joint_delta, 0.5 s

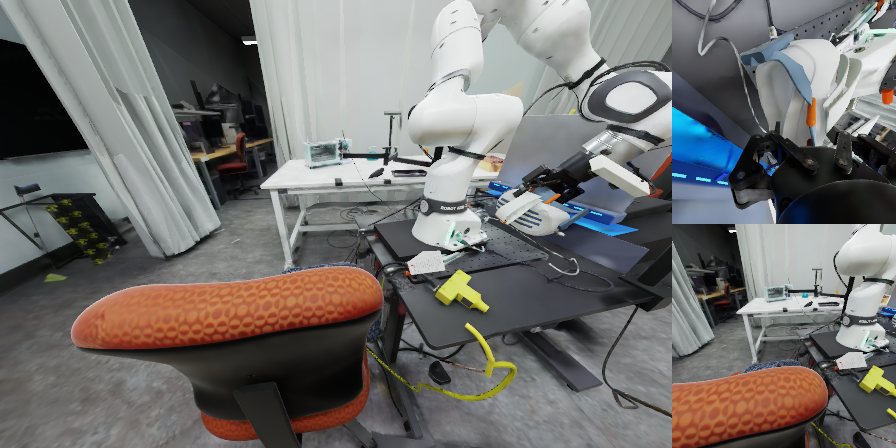R joints -102 33 -94 -150 47 102 -121, -25 -286 108, 41 35 -84, 30 82 48, 78. Camera -469 408 364, 87 -14 -48, -19 -98 -5

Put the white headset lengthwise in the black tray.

R743610242552491297670460
